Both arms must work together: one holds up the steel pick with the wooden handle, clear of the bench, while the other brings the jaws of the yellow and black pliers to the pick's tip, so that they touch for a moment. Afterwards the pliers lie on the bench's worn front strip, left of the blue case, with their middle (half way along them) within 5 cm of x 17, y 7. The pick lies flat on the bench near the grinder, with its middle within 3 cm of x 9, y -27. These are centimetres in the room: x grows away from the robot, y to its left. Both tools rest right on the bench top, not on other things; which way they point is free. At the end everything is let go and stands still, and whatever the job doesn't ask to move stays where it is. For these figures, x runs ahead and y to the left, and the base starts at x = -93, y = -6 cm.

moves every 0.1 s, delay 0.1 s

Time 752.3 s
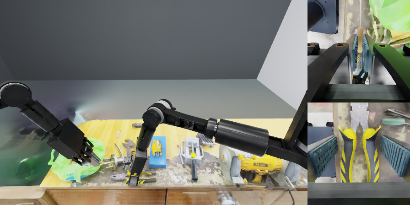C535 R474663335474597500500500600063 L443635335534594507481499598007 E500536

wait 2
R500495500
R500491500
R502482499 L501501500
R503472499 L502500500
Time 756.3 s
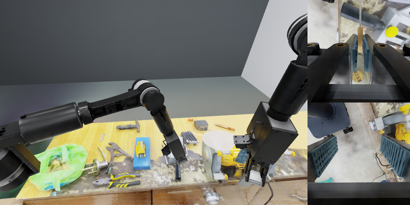C535 R561603306500600500534500594063 L529641340534594510472500596007 E500536

B501487486
B501492492
hold
hold
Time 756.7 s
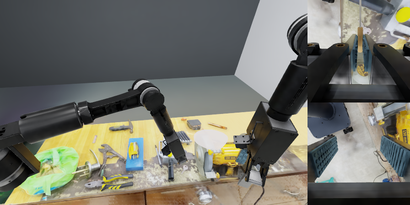C535 R561603306500600500534500594063 L529641340534594510472500596007 E500536

hold
hold
L505502499500502500494
L509505498500504501494
L516511495500509501493
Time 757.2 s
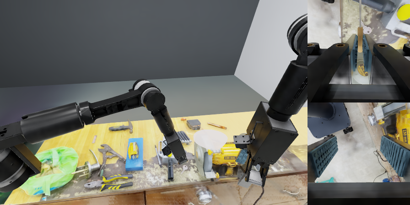C535 R561603306500600500534500594063 L530641340533594510474499596007 E500536

L521515493500513500493
L518519493500510500494
L512522495500506500494
L505523497
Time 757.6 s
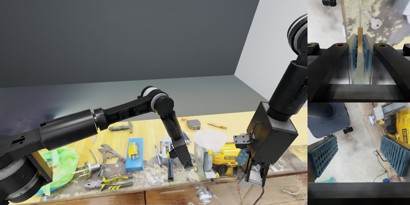C535 R561603306500600500534500594063 L537648337534594505488499599007 E500536

L501524499
L500522500
L500519499
L500515500
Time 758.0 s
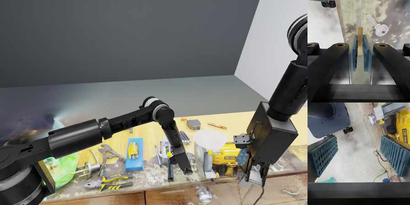C535 R561603306500600500534500594063 L538658337534594505490499599007 E500536

L500510499
L500505500
L500503500
hold
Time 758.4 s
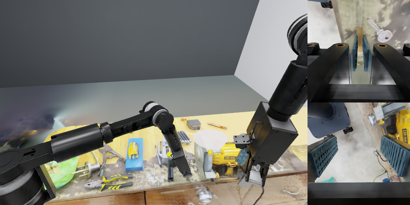C535 R561603306500600500534500594063 L538662337534594504490499599007 E500536

hold
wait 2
L500500500500500500515
L500500500500500500515
L500500500500500500513
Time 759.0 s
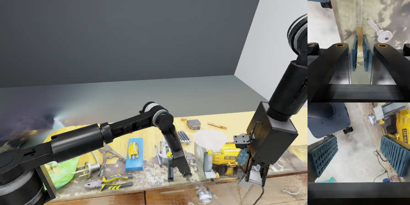C535 R561603306500600500534500594063 L538662337534594504490499599012 E500536

hold
hold
hold
hold
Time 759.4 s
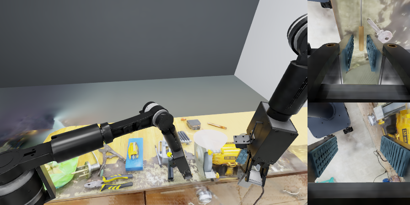C535 R561603306500600500534500594063 L538662337534594504490499599020 E500536

L500496500
L500491500
L499480500
L499471500
L492469497
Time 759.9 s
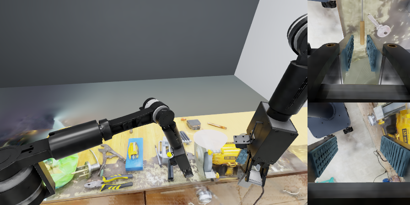C535 R561603306500600500534500594063 L538656337534594504490499600020 E500536

L485468493
L473470489
L466473484
L464475484
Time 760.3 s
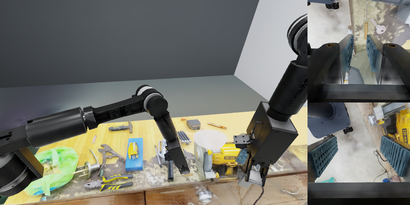C535 R561603306500600500534500594063 L530643332534594504490499600020 E500536

L463475484
L473481489
L484489494
L492495498
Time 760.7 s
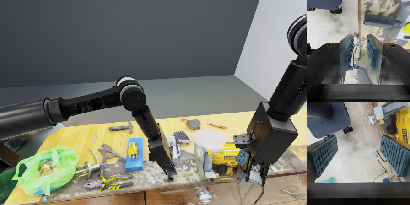C535 R561603306500600500534500594063 L517634326534594504490499600020 E500536

L498499499
hold
hold
hold
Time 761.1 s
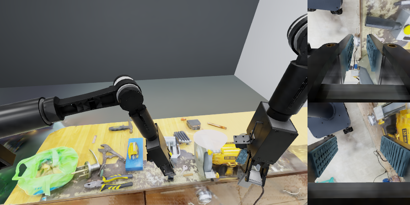C535 R561603306500600500534500594063 L516634326534594504490499600020 E500536

hold
hold
hold
hold
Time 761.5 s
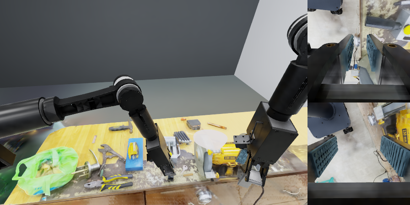C535 R561603306500600500534500594063 L516634326534594504490499600020 E500536

hold
hold
hold
hold
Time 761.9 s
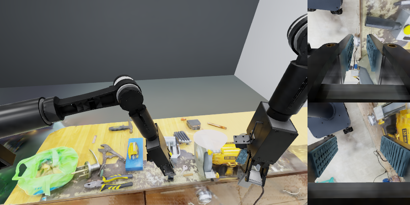C535 R561603306500600500534500594063 L516634326534594504490499600020 E500536

hold
hold
hold
hold
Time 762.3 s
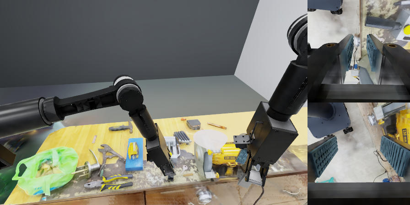C535 R561603306500600500534500594063 L516634326534594504490499600020 E500536

done
